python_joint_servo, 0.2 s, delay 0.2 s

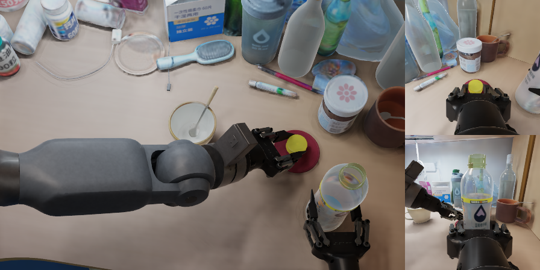R joints -95 70 21 119 12 -1 8, 422 -177 78, 96 17 -21, 17 -98 0, 63. L joints -4 -59 71 -93 -74 10 -17, 531 -116 28, 51 -65 -56, -78 -62 0, 39. Camera 122 4 941, 40 7 -91, 16 -99 0
right.servo_j([-1.660, 1.214, 0.364, 2.073, 0.211, -0.010, 0.138])
right.gripper.move(0.063)
left.servo_j([-0.071, -1.032, 1.240, -1.626, -1.296, 0.178, -0.304])
left.gripper.move(0.039)

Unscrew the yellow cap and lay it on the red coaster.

right.gripper.move(0.023)
left.servo_j([-0.042, -1.041, 1.226, -1.605, -1.270, 0.176, -0.293])
left.gripper.move(0.000)
